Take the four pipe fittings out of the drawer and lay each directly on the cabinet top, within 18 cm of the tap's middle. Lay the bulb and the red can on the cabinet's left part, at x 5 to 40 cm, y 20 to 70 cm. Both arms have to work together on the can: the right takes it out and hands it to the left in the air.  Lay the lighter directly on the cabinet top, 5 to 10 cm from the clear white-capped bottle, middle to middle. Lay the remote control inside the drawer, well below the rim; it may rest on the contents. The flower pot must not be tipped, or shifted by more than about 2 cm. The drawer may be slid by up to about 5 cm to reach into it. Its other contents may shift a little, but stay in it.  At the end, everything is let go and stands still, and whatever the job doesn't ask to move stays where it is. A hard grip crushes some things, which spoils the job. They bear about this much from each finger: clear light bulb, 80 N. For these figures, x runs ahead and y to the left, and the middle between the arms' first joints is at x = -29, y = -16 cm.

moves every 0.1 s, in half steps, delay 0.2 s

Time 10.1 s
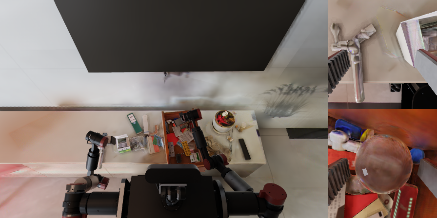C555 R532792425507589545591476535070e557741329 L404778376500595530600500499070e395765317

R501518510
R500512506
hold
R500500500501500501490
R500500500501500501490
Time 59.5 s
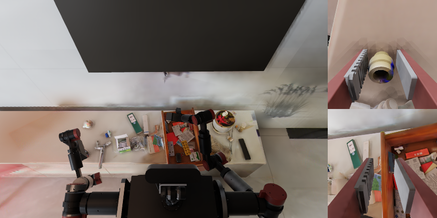C555 R509741403468577555594534507021e555740328 L361805369507600504451500587036e385764312

hold
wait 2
L500488500
L500476500
L500472500
L500478500
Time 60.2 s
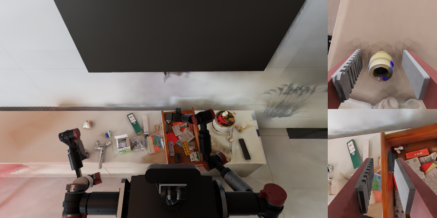C555 R509741403468577555594534507021e555740328 L361804369507600504451500587043e385764312

L499480501
L499474501
L500470500
L501482501
L501488501
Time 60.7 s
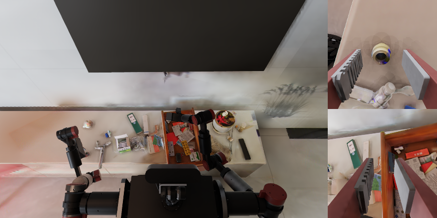C555 R509741403468577555594534507021e555740328 L361797369507600504451500587043e384762315

L500486500
L500490500
hold
hold
hold
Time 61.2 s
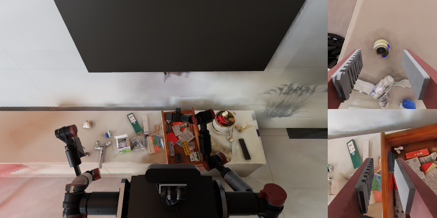C555 R509741403468577555594534507021e555740328 L361794369507600504451500587043e384761317

R500502503500502503500e500502497
R500510511497510506500e499504496
R501522521494518511500e500506494
R502532531491526517500e500510492
R501544540489532521500e499512487
R503554544489538524500e498514486
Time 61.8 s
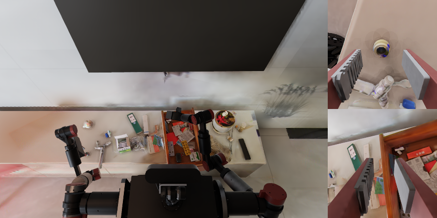C555 R509743406469577556591540496021e555741327 L361794369507600504451500587043e384761317

R505564547486542526500e499516484
R507570546486544526500e499514484
R507578543486544526500e499516482
R506582536488544528500e498516480
R506584530488544528500e498516480
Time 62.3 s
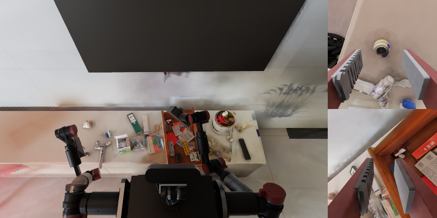C555 R511759418472576558570557458021e555745324 L361794369507600504451500587043e384761317

R505586526489542526500e499514482
R505580520489538524500e498514483
R504574513492532521500e499510484
R501566507494528520500e499510484
R500556503492522515500e498508489
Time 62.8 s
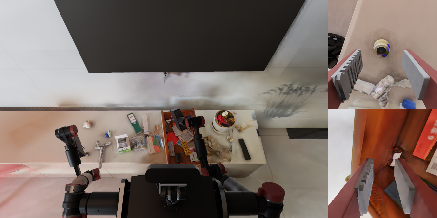C555 R512781426477576561532565431021e554748319 L361794369507600504451500587043e384761317

R500540503495516510500e499504493
R499522501498510507500e500504494
R499508499e500502497
hold
hold
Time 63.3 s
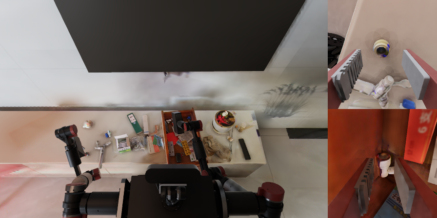C555 R512792426478576561514564425021e554750317 L361794369507600504451500587043e384761317

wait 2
R493508504
R485516511
R483520511
R483516513
R488510508
R495510510
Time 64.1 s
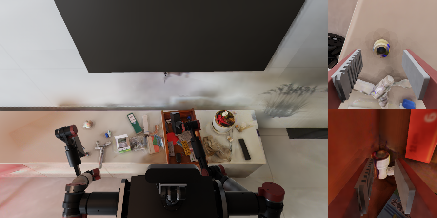C555 R509795428478576561513564424021e554749318 L361794369507600504451500587043e384761317

R498516510
R500516508
R500514506
R513506505
R525504504
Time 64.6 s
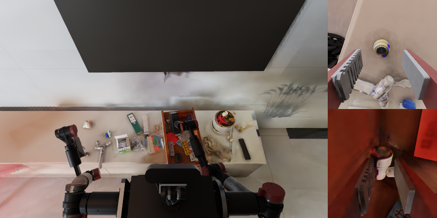C555 R507798430477576561513565425021e555747320 L361794369507600504451500587043e384761317

R531504504
R530502503
R530502503
R531502501
R530502500
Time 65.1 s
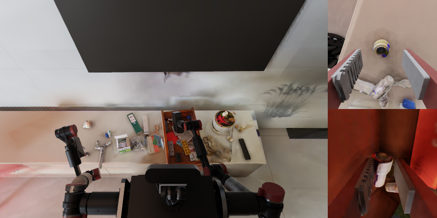C555 R513798432477575562513565425021e557749320 L361794369507600504451500587043e384761317

R528502501
R530502503e520510504
R530502503e521510502
R527504502
R521502502
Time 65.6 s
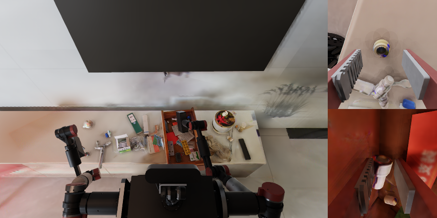C555 R521798433477575562512565425021e560752320 L361794369507600504451500587043e384761317

R513492493
R505480487
R500480489
R503482486500500497524
R505482482500500497524
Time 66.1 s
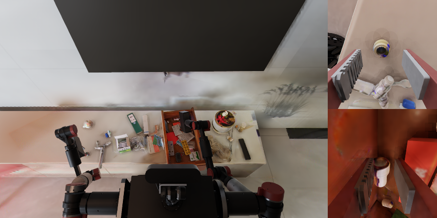C555 R525797431478576561512564424021e562754319 L361794369507600504451500587043e384761317

R504482480500500500515
R505482479
R505482479
R503486483
R500494492
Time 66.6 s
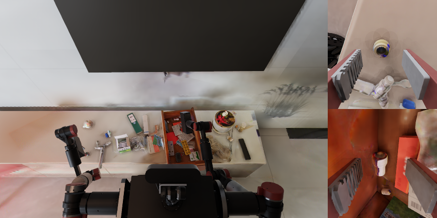C555 R527792426479576561513564424044e561755316 L361794369507600504451500587043e384761317

hold
hold
hold
R499500501500496497500e503500503
R489496502503486489500e504498507
R479490503508474479500e507498510
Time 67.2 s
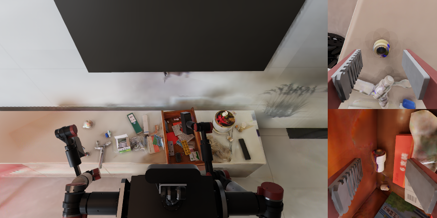C555 R527790425479576561514564424044e561756315 L361794369507600504451500587043e384761317

R470490503512462469500e511496515
R467492506516456461500e515496519
R467496506516450455500e517494525
R474500505516446450500e519490529
R481506504515446445500e519490529
